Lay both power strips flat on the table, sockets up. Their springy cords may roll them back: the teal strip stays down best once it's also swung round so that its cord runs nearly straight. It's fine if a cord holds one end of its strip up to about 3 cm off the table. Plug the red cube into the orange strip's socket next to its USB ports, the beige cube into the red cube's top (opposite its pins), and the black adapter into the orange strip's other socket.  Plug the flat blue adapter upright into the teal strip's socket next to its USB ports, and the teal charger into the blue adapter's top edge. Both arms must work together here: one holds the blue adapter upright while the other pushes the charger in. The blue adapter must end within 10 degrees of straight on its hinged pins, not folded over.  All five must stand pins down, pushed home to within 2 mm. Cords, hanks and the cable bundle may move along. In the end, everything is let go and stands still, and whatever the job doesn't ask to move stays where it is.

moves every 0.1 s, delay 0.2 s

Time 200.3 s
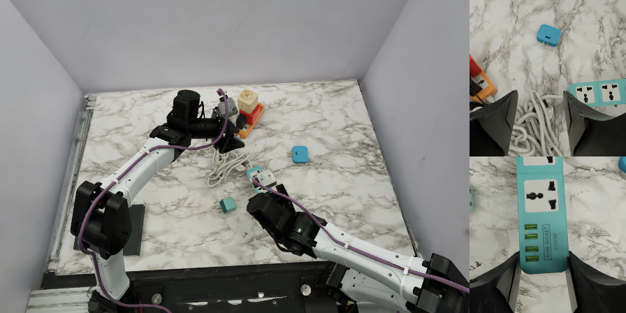C563 R519705314489570570592481533050 L499682361593531521528482406052

R486522500481520507490
R484525508482518507490
R483527514484515505490
R489521509487510502490
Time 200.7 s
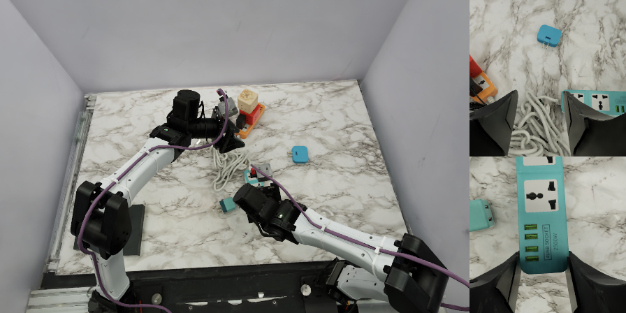C563 R512709316493578562599496516050 L499682361593531521528483406052

R492519506491505500490
R496515505495502500490
R498517505497501499490
R500520505498500498490
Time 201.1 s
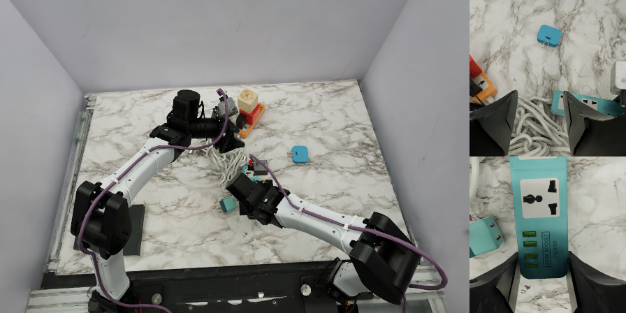C563 R508716319496585553600502505050 L499682361593531521528483405052

R502520503499500497490
R504520500499500496490
R507517498498500495521
R509514496497499494521
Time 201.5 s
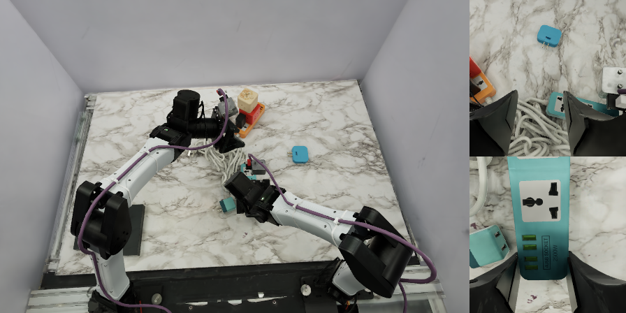C563 R505720321494585553600505504050 L499682361593531521528483405052

R510511496497499494520
R512511493496499493500
R514512491496499492500
R516513490495499491500
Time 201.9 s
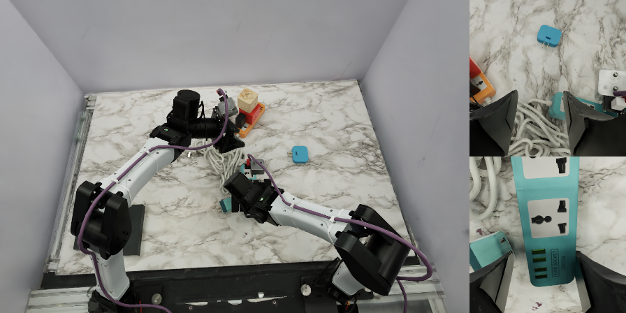C563 R504721323491583555600508504070 L499682361593531521528483405052

R515512490495499491500
R515502487495499492500
R513489486497499493500
R509486490499499496500
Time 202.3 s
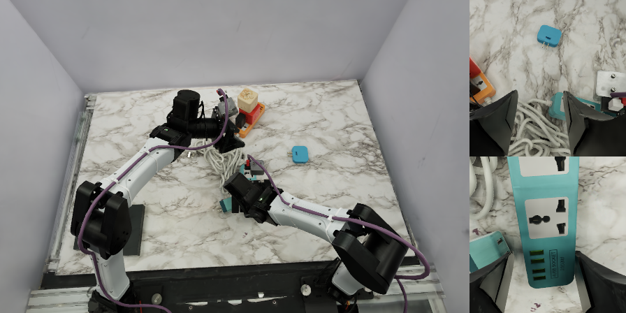C563 R505722322493585553600506504070 L499682361593531521528483405052

R505477493
R500471495
R498470495
R497473498503500501500
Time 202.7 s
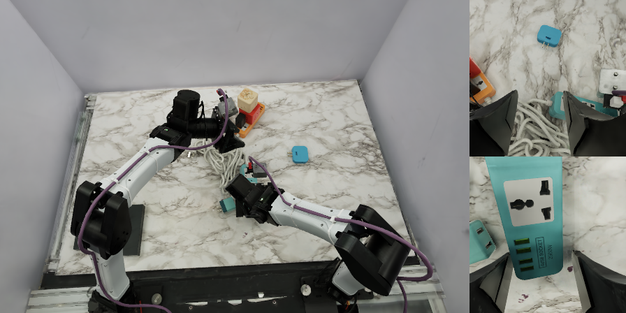C563 R509722318498587549600500504070 L499682361593531521528483405052

R495473501504501501500
R496475502504501501500
R495474502504501502500
R495473502505501502500
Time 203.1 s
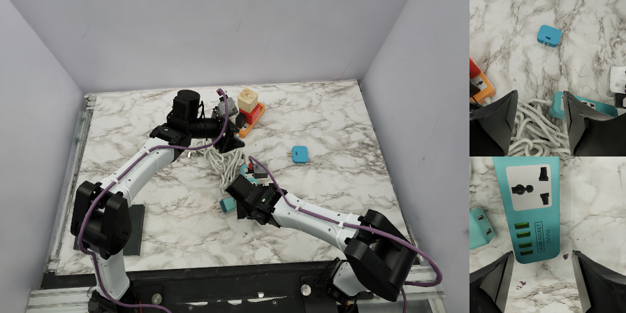C563 R509719316499588548600499505070 L499682361593531521528483405052

R494472502505502503500
R494473502505502503500
R495475503505502503500
R495478504505502503500
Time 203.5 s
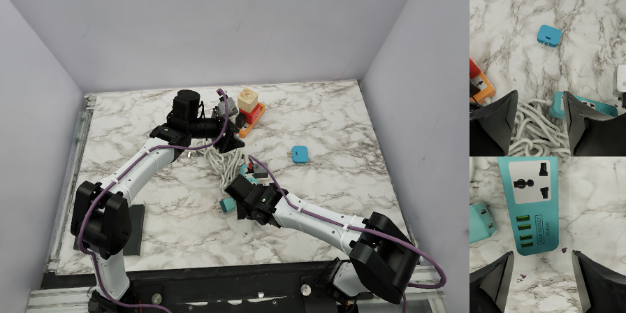C563 R509716315499588548600498505070 L499682361593531521528483405052

R495481504505501502500
R494482505505501502500
R494482506505501503500
R494482506505501503500
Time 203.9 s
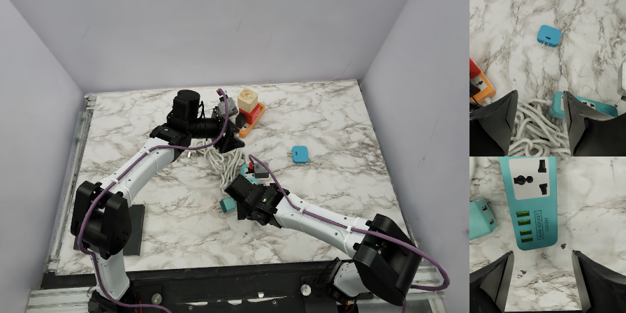C563 R510715314499588547600498505070 L499682361593531521528483405052

R495484506505501503500
R497489504504501502500
R499496501
hold
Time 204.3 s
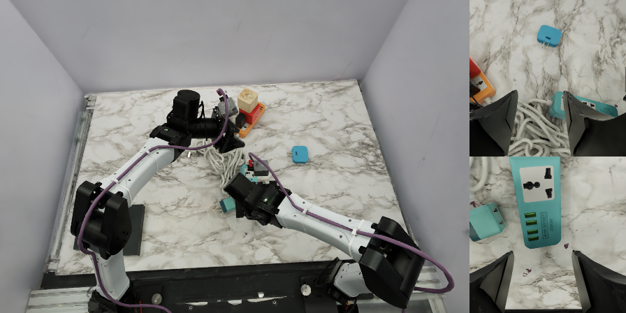C563 R508711315497586551600501504070 L499682361593531521528483405052

R500502500
R500502500
R500502500
hold
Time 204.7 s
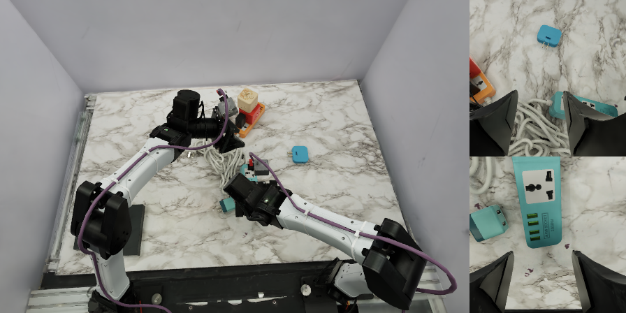C563 R508710316497585552600501504070 L499682361593531521528483405052

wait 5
R499494506502499500507 L487495498
R498488511505498500507 L476492495
R498486512506497500505 L473490495
R498488513506497500500 L471483494
R499491513506497500500 L475478493503501499500
R498492513506498500500 L479481490502502499500
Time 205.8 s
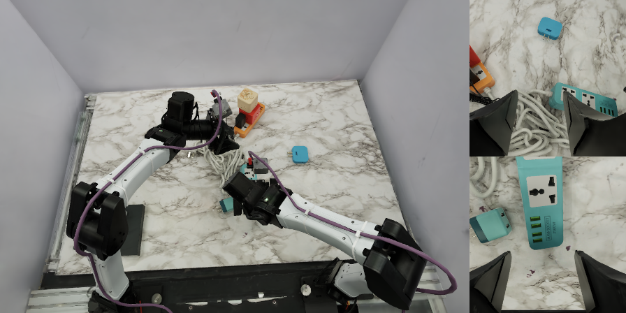C563 R507708317497584553600501505076 L494684361592532522529480406052

R498492513506498501500 L481485491
R498493512506498501500 L483489492
R498493511505498501500 L487492493
R498496511506498501500 L491493493
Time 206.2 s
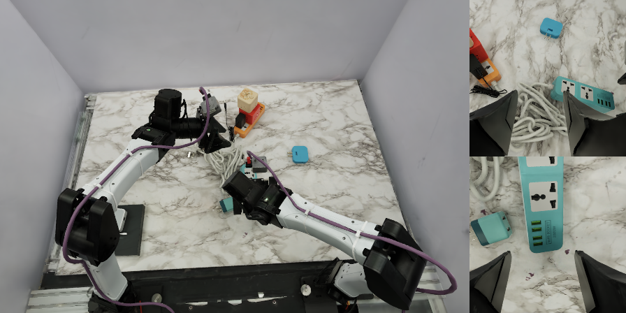C563 R507708318496583556600500506076 L488679360592531523529482406052

R499498512506498501500 L495492494
R499500514507498500500 L496492495
R500503513507498500500 L496492495
R502506510505499499500 L496492496
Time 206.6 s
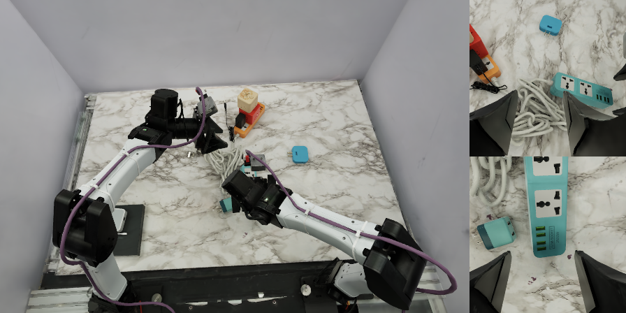C563 R506707320494581559600501508076 L486679359592531522529481406052

R504507507503499499500 L497492496
R505507504 L497495498
R506507503
R506508501 L500503500
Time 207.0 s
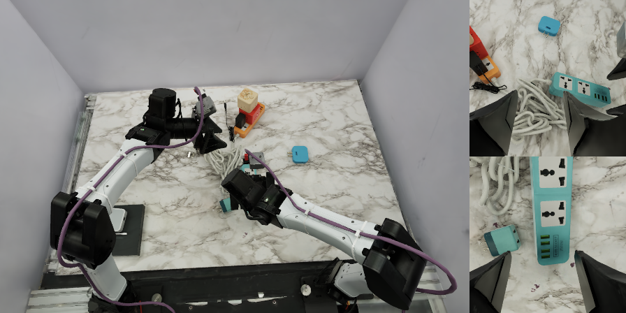C563 R504706323492578562600503509076 L486677358593531522528482406052

R506508501 L500504500
R505506501 L501503500
R503503501 L501503501
L501502501
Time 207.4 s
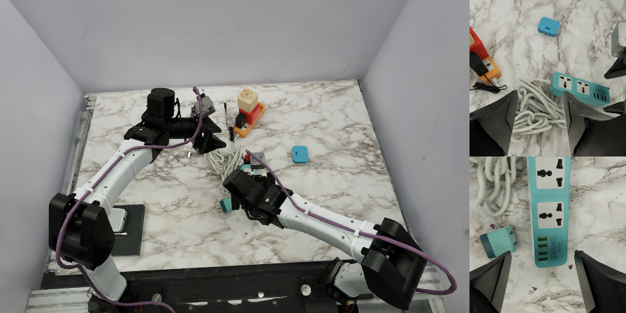C563 R505707323493578562600502509076 L485677358593530521528482406052

L501502501
hold
hold
hold
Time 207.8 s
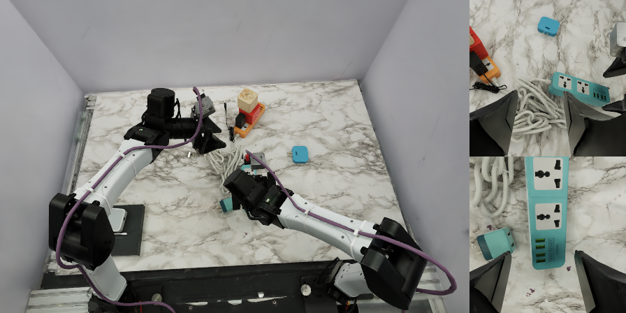C563 R506708324493578563600501510076 L485677358593530521528482406052

hold
R500510505500500499500
R500518510
R499524513500500498500
R498519511
R496514510
R495509509
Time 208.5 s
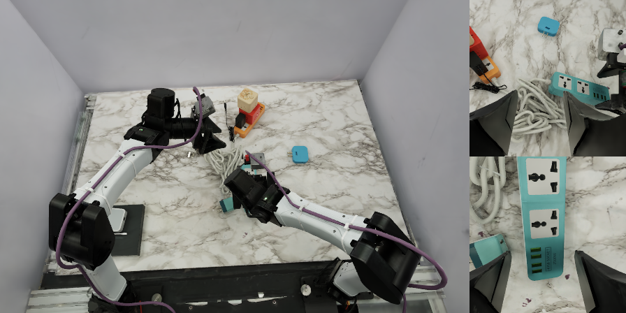C563 R507713326496578562600499509076 L485677358593530521528482406052

R496509509
R496510507
R496509505
R496508505500499501490
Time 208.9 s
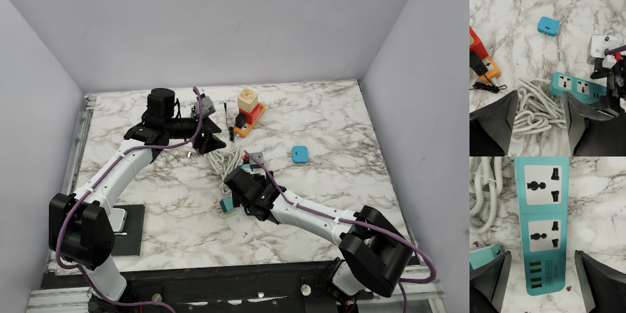C563 R506716328496578563600498509076 L485677358593530521528482406052

R497508504499499501490
R497509505499499501492
R497508503
R496505501
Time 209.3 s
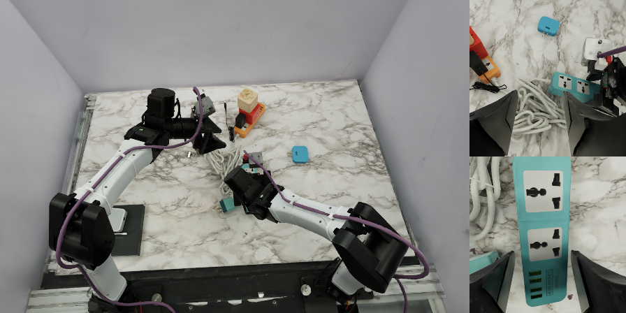C563 R506719330496577563600498508067 L485677358593531521528482406052

R496503499
R496502499
R496502499
R496502498
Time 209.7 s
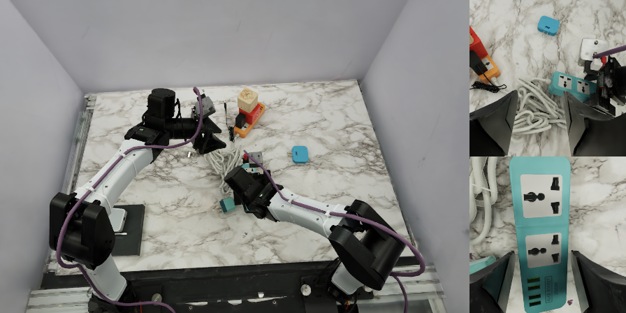C563 R506720331497577563600498508067 L485677358593531521528482406052

R496502498
R497502498
R497501498
R498501499
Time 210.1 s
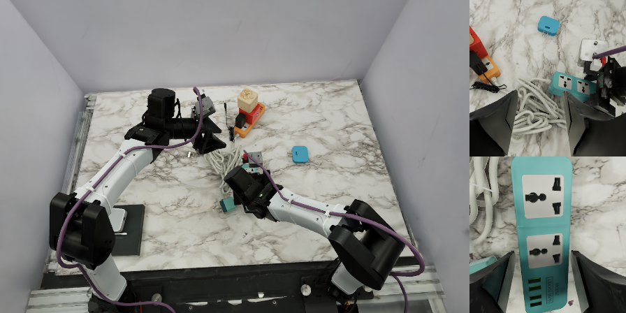C563 R506720331496577563600498509067 L485677358593531521528482406052

hold
hold
hold
hold
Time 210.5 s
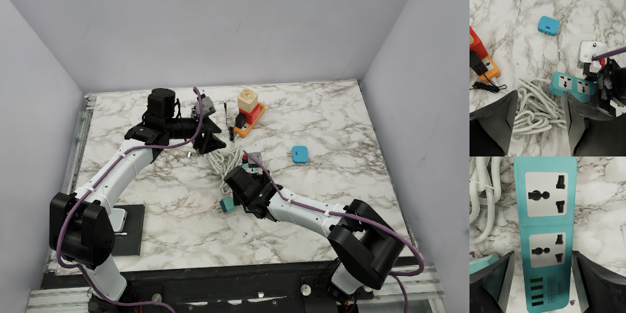C563 R505720331495578562600499509067 L485677358593531521528482406052

R500500500500500500460
R500500500500500500460
R500499500500500500460
R500500500500500500460
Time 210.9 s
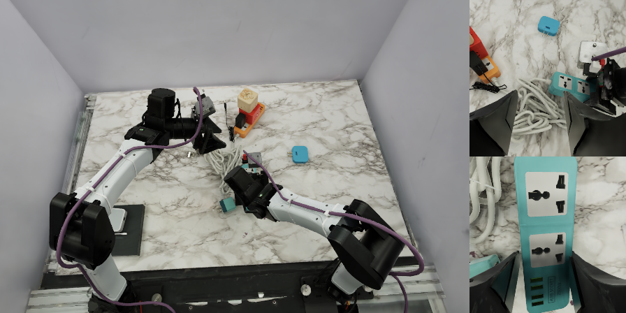C563 R505720330495578562600499509055 L485677358593531521528482406052

R500499500500500500460
R500499500500500500460
R504498501499496500490
R508497502497492499490
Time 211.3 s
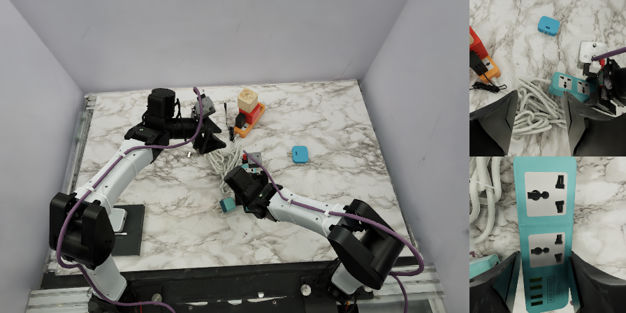C563 R505720330495578562600499509054 L485677358593531521528482406052

R512497503496488499490
R513495503496486500490
R512495502496484500490
R510496501496483500490
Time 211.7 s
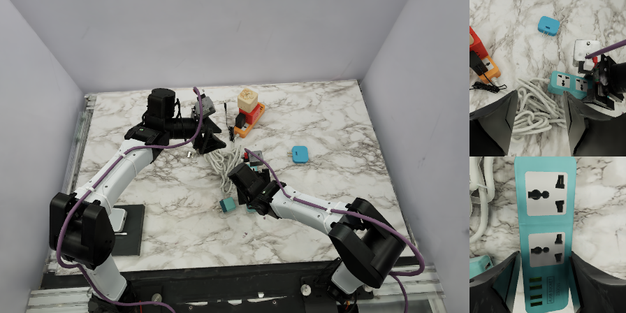C563 R508721332493580559599498515054 L485677358593531521528482406052

R509499501496482500490
R509502501496482501490
R509504501496482501490
R510506500495482501490
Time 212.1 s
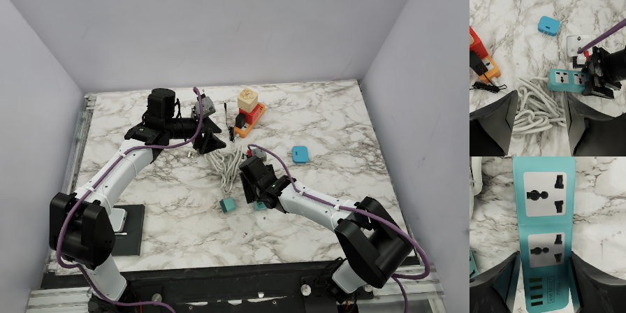C563 R512722333486583553596498528054 L485677358593531521528482406052

R506505498496486500517
R503504496497490500517
R499504494498493500517
R498502495498495500500
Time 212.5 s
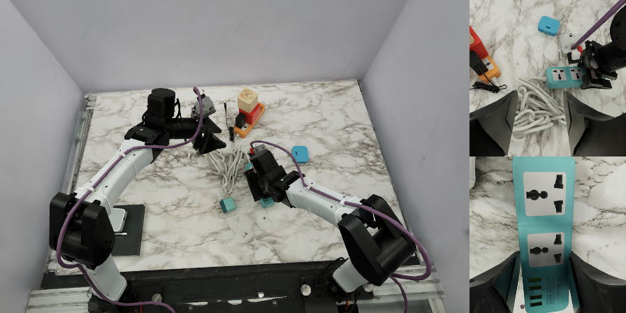C563 R516723335480585549592499539061 L485677358593531521528482406052

R498501496499497500500
R498501497
R499500497
R500491494
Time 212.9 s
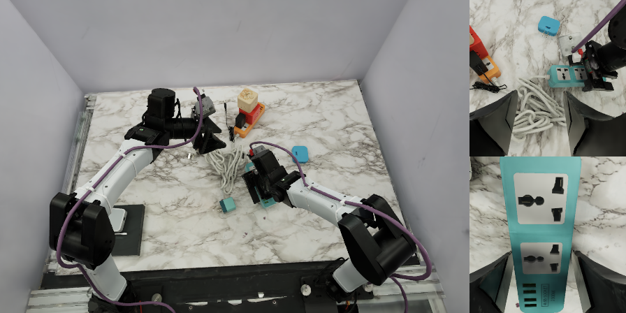C563 R516724334478585547590499543070 L485677358593531521528482406052

R502482492
R504473489
R503464489
R502459490
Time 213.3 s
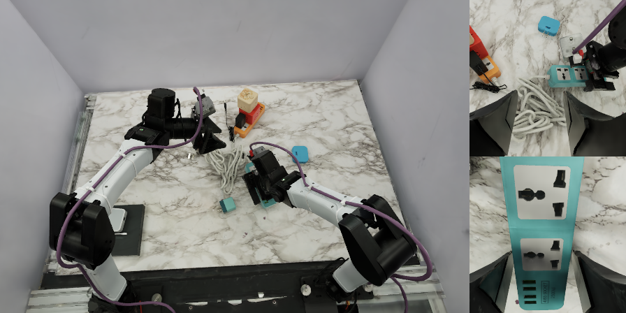C563 R517723333479586546590499544070 L485677358593531521528482406052

R501459491
R500467496
R498476499
R498484501
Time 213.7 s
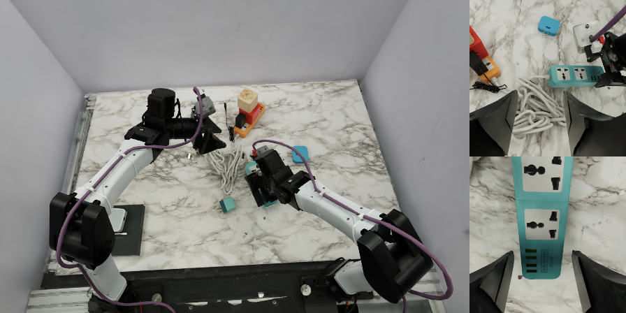C563 R518715329478586545590499544070 L485677358593531521528482406052

R497487502
R496486504502501502500
R495485505503501502500
R495486505503501502500
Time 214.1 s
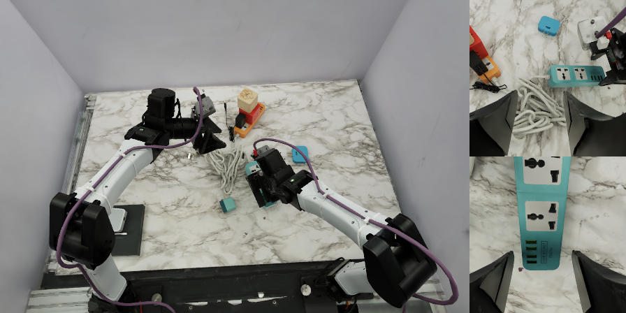C563 R519714328479587544590499544070 L485677358593531521528482406052

R496489504503501502500
R499494502
hold
hold
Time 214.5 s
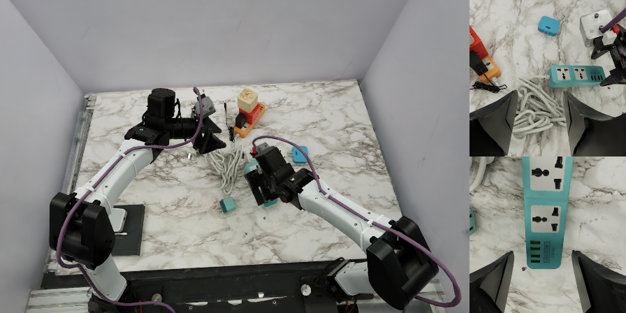C563 R518710329477586546589500545070 L485677358593531521528482406052

hold
hold
R507492496500497501520 L497507492499500508515
R514484492501493502520 L494515484498500516515
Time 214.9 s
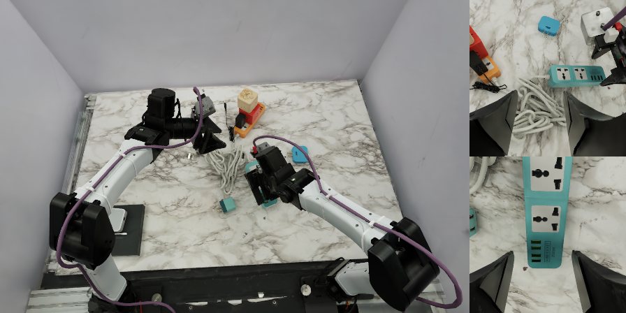C563 R517710329477586546590500544070 L485677358593531521528482406052

R524479495503487504514 L490522476496500523511
R532479498505481505500 L489526469495501527500
R536490502504476505500 L487528465494502528500
R535502501502471504500 L484527465494501529500
